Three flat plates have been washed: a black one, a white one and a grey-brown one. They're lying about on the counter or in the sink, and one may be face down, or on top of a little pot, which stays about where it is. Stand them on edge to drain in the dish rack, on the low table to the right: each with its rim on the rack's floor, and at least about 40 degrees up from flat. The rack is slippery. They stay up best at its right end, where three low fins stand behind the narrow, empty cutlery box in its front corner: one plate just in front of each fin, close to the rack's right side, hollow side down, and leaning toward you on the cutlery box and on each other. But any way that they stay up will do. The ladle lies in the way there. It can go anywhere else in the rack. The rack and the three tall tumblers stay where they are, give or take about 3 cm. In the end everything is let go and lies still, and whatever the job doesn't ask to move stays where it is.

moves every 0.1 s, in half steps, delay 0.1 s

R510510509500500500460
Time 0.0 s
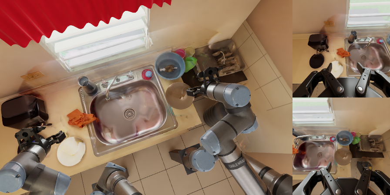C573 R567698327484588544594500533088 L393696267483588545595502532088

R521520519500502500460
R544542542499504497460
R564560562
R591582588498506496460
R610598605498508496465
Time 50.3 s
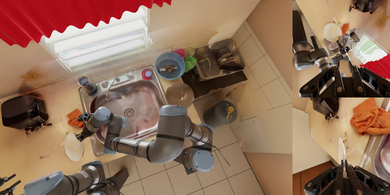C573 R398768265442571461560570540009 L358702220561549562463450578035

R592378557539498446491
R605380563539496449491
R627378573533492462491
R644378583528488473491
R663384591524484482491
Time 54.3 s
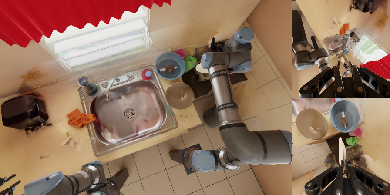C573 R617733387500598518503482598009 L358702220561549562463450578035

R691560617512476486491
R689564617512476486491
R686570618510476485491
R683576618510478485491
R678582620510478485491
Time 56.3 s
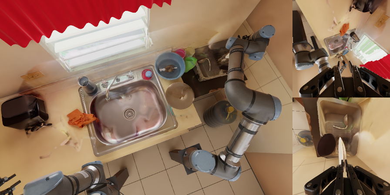C573 R687771435511594531469473591009 L358702220561549562463450578035

hold
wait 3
R499514497503500499491
R501528496507500500491
R503556492512500501491
R504574491516500501491
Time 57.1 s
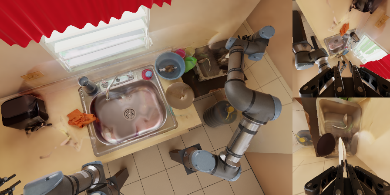C573 R688772436511594533469472591009 L358702220561549562463450578035

R505580489519500501491
R505584486521500502491
R506582484521500502491
R507580483519500503491
R506580480518500505491
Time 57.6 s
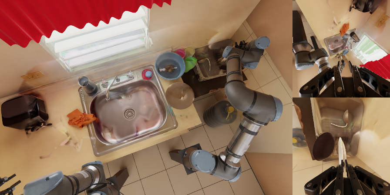C573 R688783434511590542469463588009 L358702220561549562463450578035

R507576478518500505491
R508570477518500505491
R510566475520500506491
R510560471523500508491
R511554469526500508491
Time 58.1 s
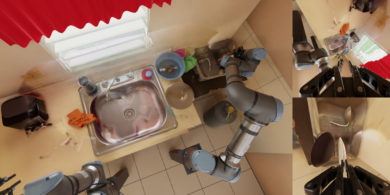C573 R690794431509586551470454584009 L358702220561549562463450578035

R511550466529500510491
R510546463531500511491
R510542463529500510491
R509538465528500509491
R505528475520500506491
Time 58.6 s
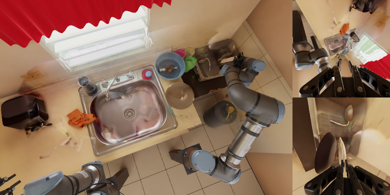C573 R692801427505578563473440576009 L358702220561549562463450578035

R502520482512500503491
R501512488508500503491
R500508493
R501506496
R499504497
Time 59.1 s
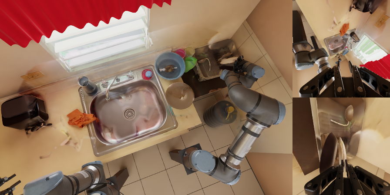C573 R692803424504573568474435571009 L358702220561549562463450578035

hold
hold
hold
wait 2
R500498500498500499514
R500498500498500499513
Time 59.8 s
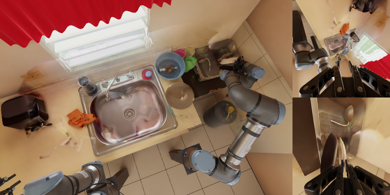C573 R692804424503573569475434571009 L358702220561549562463450578035

R501498498498500499513
R499494497500500500513
R499488490500500500507
R500482483
R499478473
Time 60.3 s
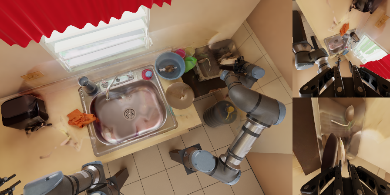C573 R692804423503573568475435571022 L358702220561549562463450578035

R500472468
R498458460
R497444454
R475424444494502508514
R456406437487504515514
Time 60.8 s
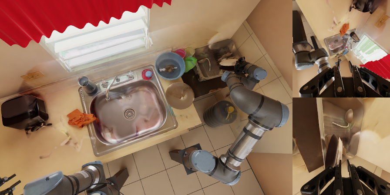C573 R692799418503573568475435572022 L358702220561549562463450578035

R418392425472510531514
R389382418458516544514
R362384414445522557500
R346388411435526565500
R340400412426530566500
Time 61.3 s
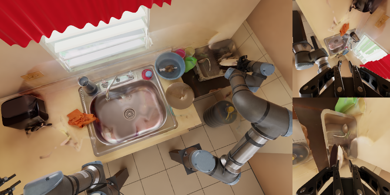C573 R680784408493583555490444582036 L358702220561549562463450578035

R339408413424532567500
R340418416419534563500
R342428420415534561500
R343438421412534559500
R346444425410534555500
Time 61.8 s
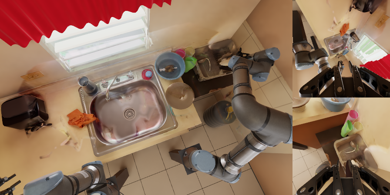C573 R656771395469592522518483597036 L358702220561549562463450578035

R347452426408534551500
R346464428403534548500
R348472429401532544500
R348478429400530541500
R345488429398526537500
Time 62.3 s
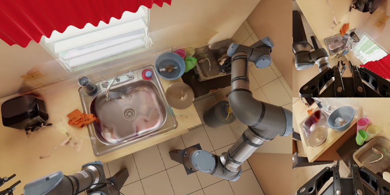C573 R633765384446583486532536588036 L358702220561549562463450578035

R345494429397524534500
R342506430395520531500
R341516429394518528500
R351526431405514523500
R362534436414510520500
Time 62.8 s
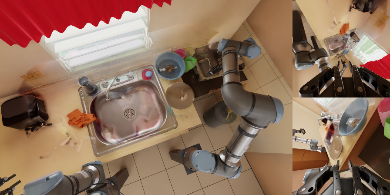C573 R609764373429555456530580552036 L358702220561549562463450578035

R390534448433506513500
R413534458449504511500
R441526473467502507500
R465518484481502504500
R481512492489502502500
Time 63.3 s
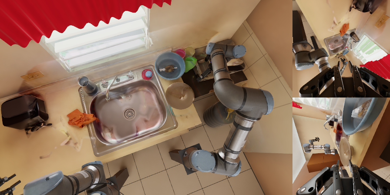C573 R593768365425533443524594522036 L358702220561549562463450578035

R491508496494502501500
R496506499
R498506499
R498504499
hold
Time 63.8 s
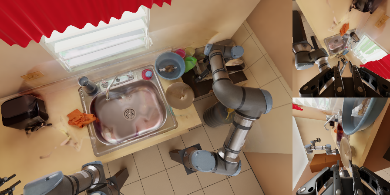C573 R592769365424530443524595519036 L358702220561549562463450578035

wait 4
R495516497
R490532493
R480552487499498497500
R473566482
R468564476
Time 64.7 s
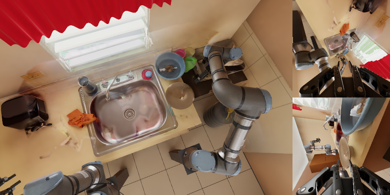C573 R590773364424530443524595518036 L358702220561549562463450578035

R465556474
R461544472
R460534470
R460522470
R461516472
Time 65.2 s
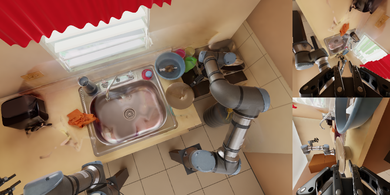C573 R585781360425531442525595518036 L358702220561549562463450578035

R471510478502500501464
R481504485502500501464
R488500492502500501464
R495498497
R497496498500500500476
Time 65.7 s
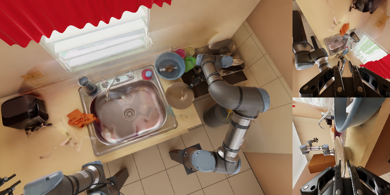C573 R581784357424531442525595518017 L358702220561549562463450578035

R498496499500500500489
R500496500500500500489
R500498500500500500489
R501498503
hold
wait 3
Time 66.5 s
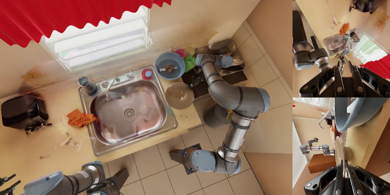C573 R581783357424531442525595518011 L358702220561549562463450578035

hold
hold
hold
R501504498
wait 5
R499482497
R501464496
R502440494501500498490
R501416496
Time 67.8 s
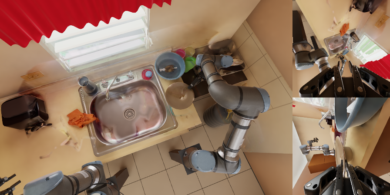C573 R581782356424530442525595518011 L358702220561549562463450578035

R501398496507500493490
R502386497512500486490
R503372499521500473490
R502364501529500464490
R505364503536500454490
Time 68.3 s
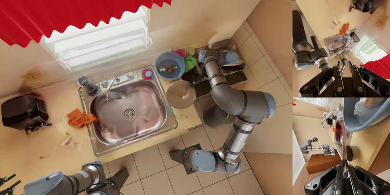C573 R582768356426537443530593522010 L358702220561549562463450578035

R507364507540500447490
R514368512542500444490
R518372517546500442490
R524378521546500442490
R529382525546502442490
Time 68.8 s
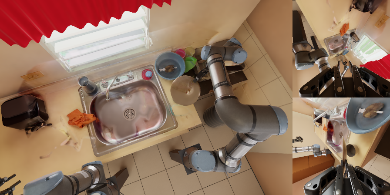C573 R583749357441566453552575540010 L358702220561549562463450578035

R556396550548494453490
R582410572549486463490
R614430603552472473490
R638448624555462479490
R657468639556454482490
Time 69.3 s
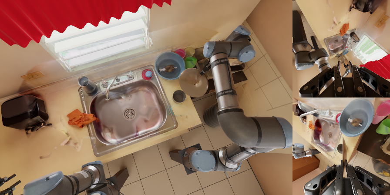C573 R593736365461587470564549559010 L358702220561549562463450578035

R666484648556448482490
R671498651554444481490
R674506653552442480490
R674516653550440476490
R674524653548440475490
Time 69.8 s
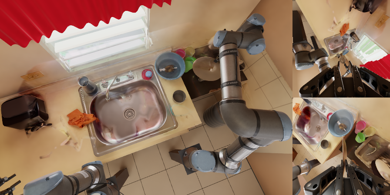C573 R618734387475596488548523585010 L358702220561549562463450578035

R672532652546438471490
R672540652545438470490
R671548651543438469490
R669556650540440466490
R667566646538442465490
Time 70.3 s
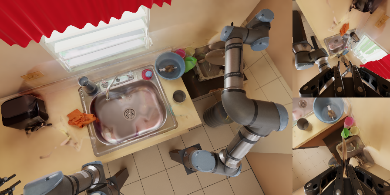C573 R643740410490599506520496598010 L358702220561549562463450578035

R664576644536442464490
R657588639532446464490
R653598634529448464490
R634602619525456466490
R618602604520462470490
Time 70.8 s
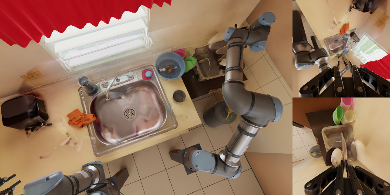C573 R668753431504597522488478597010 L358702220561549562463450578035

R592586581516470477490
R570570561512478482490
R544546542508486488490
R527526525504492493490
R514510514502496497490
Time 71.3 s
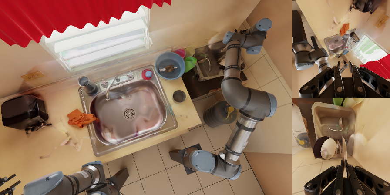C573 R681766443511594531471473592010 L358702220561549562463450578035

R506500509
R503496507
R501494503
R501494503
R499496502
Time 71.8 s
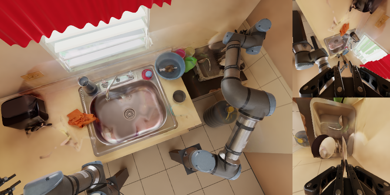C573 R682767444512594532470473591010 L358702220561549562463450578035

hold
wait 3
R499516497
R499530497498502499490
R502558497497504498490
R503580495495504497490
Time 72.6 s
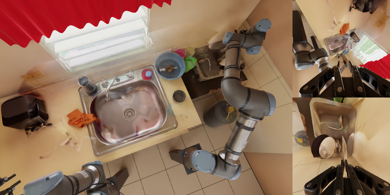C573 R682768444512594532470473591010 L358702220561549562463450578035

R504592493495504497490
R504598491497504498490
R506594487
R507588486503504502490
R510582482508502503490
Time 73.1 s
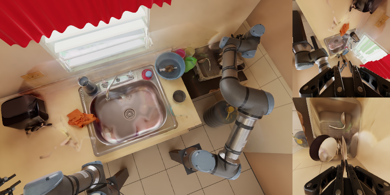C573 R683780443514594530471475593010 L358702220561549562463450578035

R511578481512502503490
R511572476517502504490
R512566475520500506490
R513556470524500507490
R513546466528500509490
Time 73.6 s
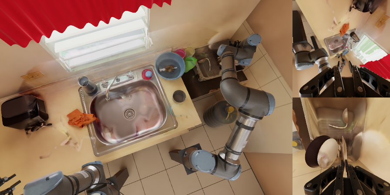C573 R684793440512593535473469591010 L358702220561549562463450578035

R515538464530500508490
R514536461532500510490
R513530463530500508490
R512526465529500507490
R510516475523500506490
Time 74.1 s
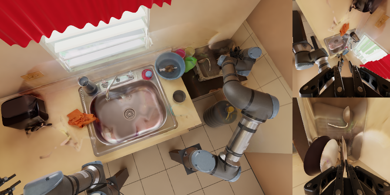C573 R686800435508587549475454585010 L358702220561549562463450578035

R507508483514500505490
R504502491508500503490
R502500494
hold
hold
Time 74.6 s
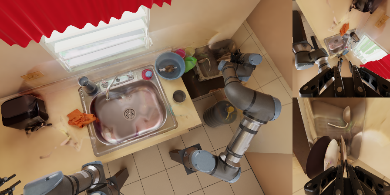C573 R687801432506583555476448582010 L358702220561549562463450578035

hold
hold
hold
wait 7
R501498503500500500514
R499498502500500500512
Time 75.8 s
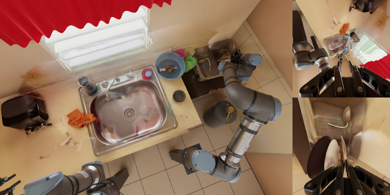C573 R687801432506583555476448582010 L358702220561549562463450578035

R500498500500500500512
R498498499500500500512
R498494492500500500507
R498488484
R498482477
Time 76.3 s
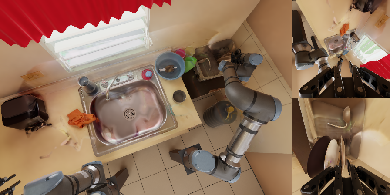C573 R687800432506583555476447582022 L358702220561549562463450578035

R499478473
R498466467
R497456464
R495432461
R494410455
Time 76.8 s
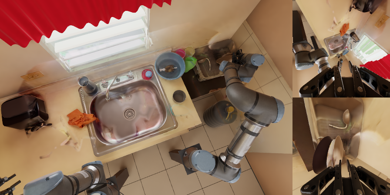C573 R687795429506583556476447581022 L358702220561549562463450578035

R494392455
R494380455
R494394462
R495410468
R497440479
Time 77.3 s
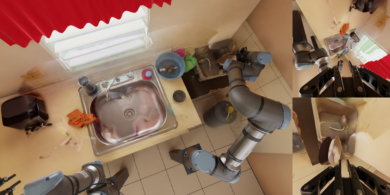C573 R686779423506583556476447581022 L358702220561549562463450578035

R498466484
R499484490
R500496493
R499502494
R501504496
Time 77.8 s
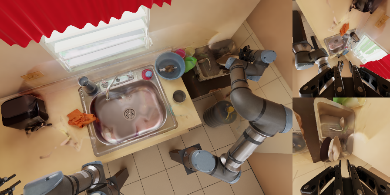C573 R686773421506583556476447581022 L358702220561549562463450578035

R499504497
R499504497
hold
hold
hold
hold
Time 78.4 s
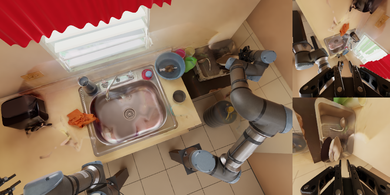C573 R686774420506583555476448582022 L358702220561549562463450578035

hold
hold
hold
hold
hold
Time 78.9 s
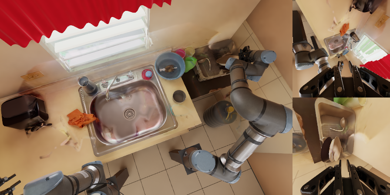C573 R686774420506583555476448582022 L358702220561549562463450578035

hold
hold
hold
hold
hold
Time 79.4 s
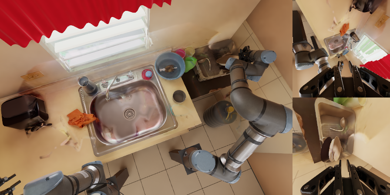C573 R686774420506583555476448582022 L358702220561549562463450578035

done
